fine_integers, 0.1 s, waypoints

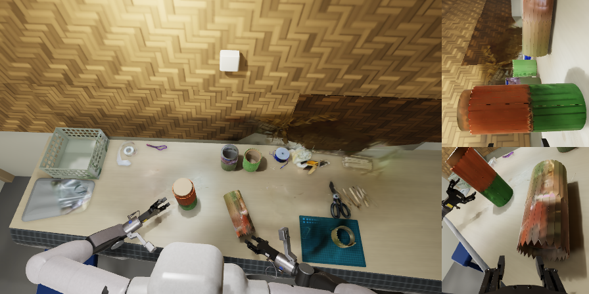R 207 -197 101, 52 75 -41, 44 -65 -62, 45. L 361 208 126, 64 -77 0, -1 0 -100, 70. Camera 52 -47 1259, 48 0 -88, 3 -100 2
20707,-19747,10092,-21038,-2206,-8911,4473,36052,20838,12620,-6629,18223,-18225,7025

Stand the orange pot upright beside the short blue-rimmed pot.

20452,-18867,9476,-21067,-1283,-8955,4596,37535,21483,13108,-6773,18234,-18157,7026
